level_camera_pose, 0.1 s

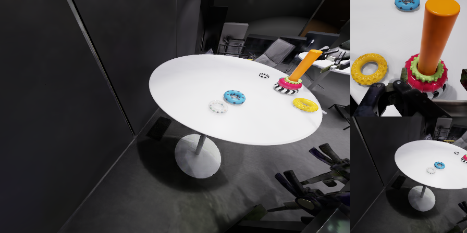R 654 205 522, -81 58 -10, -12 0 99, 76. Camera 328, 1 73 69, 100 -1 0
R663551380419558490488500599076

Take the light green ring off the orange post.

R662554381419558490488500599076
